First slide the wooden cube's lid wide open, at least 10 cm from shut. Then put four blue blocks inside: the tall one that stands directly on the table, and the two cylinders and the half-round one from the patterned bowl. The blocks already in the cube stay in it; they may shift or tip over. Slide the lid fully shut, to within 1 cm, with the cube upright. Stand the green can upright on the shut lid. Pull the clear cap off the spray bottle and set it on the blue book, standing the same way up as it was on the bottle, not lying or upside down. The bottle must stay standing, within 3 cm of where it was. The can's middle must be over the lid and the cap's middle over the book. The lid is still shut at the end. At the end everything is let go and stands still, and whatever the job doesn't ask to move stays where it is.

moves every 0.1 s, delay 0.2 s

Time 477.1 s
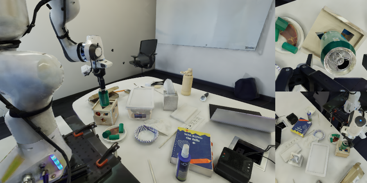C525 R438593456500600499462501593088e423449369

R555475447500500500462
R562487437500498501462
R562494432500497501465
R559496432501497501475
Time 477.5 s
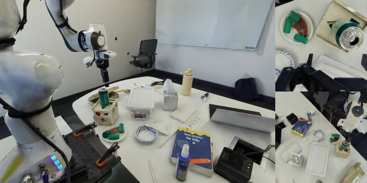C525 R452582445501600499464501593075e425444356

R557497434502497501485
R556498436502496500495
R557500438503496500500
R558501439503496500500
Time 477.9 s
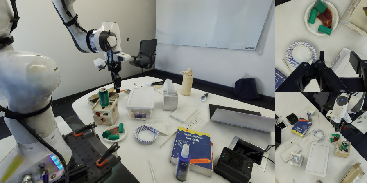C525 R472582423500600497463503593050e427443346

R559503440503497500500
R560504441503497499500
R561505442503496499500
R561506442503496499500
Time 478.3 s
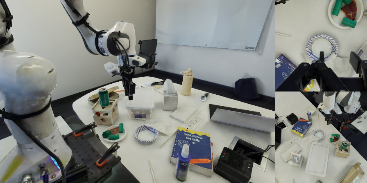C525 R490583403499600497462502592050e429442339

R563508442503496499500
R566511442502497498500
R569513443501497498500
R573515443500497498500
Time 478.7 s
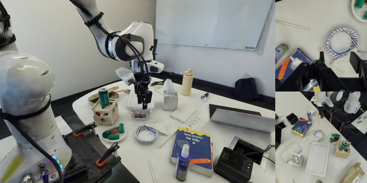C525 R506585383499600500460500592050e432443337

R576517443499497498500
R578518441498497498500
R576519444498497498500
R572520446497497498500
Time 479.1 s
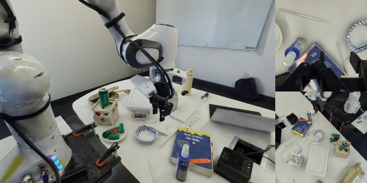C525 R523587365498600502459497591050e440445341

R559518458497497499500
R546516470498497499500
R532511487
R522507497
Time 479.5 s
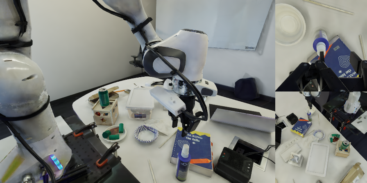C525 R539592349500600500458500591050e449449348

R515504503
R512502504
R511501503
R511501502
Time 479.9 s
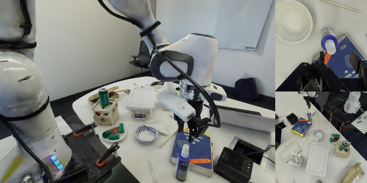C525 R541593347500600499457500590050e453451350

R510502501
R507502500
R504502500
hold
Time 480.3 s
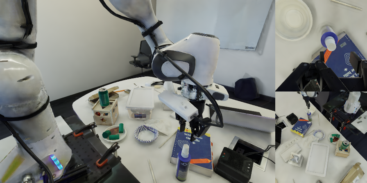C525 R544593348500600500456500590050e454452351

hold
hold
hold
hold
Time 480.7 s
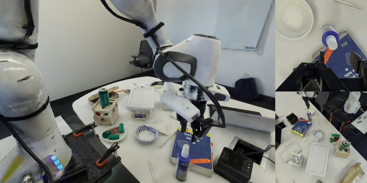C525 R545594348500600500456500590050e456453352

R499499500
R499499500
R499499501
R499499501
R499499501
R501510501
R504521502
R504532501
R505540498
R505541496497500499500
R505539495497500499500
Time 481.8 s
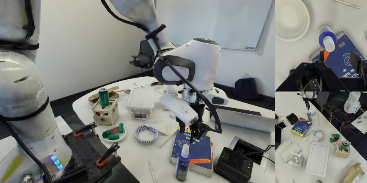C525 R544599349499600503456497590050e458454353

R505534495497500499500
R504529495497500498500
R505520495
R506513496
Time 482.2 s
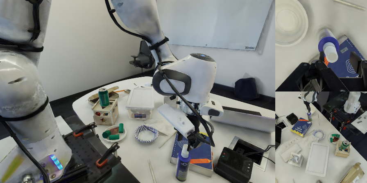C525 R543609349498600502457498590050e464459356

R506507496
R507504497
R506503496
R506504496
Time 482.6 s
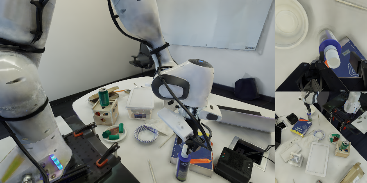C525 R543611349498600501457499590050e466461357

R504504497
R503504498
R501502499
R501501500
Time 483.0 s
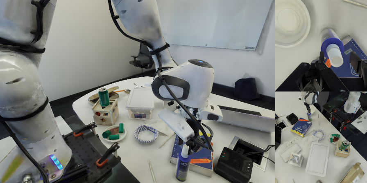C525 R544612348500600500457500590050e466461357

hold
hold
hold
hold
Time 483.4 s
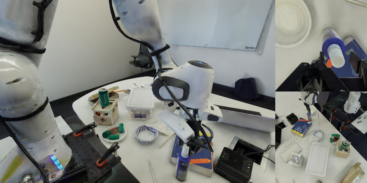C525 R544612348500600499457501590050e467462358

hold
R499499500501500501460
R499499500501500501460
R498499500501500501460
R496499500500500501463
R495490501500500501473
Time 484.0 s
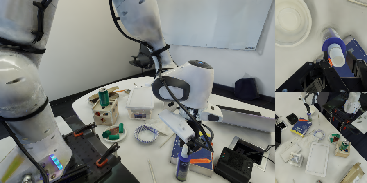C525 R544612348500600499457501590027e467462358

R493480501500500501478
R493471501500500501478
R492463500500500501478
R496455504
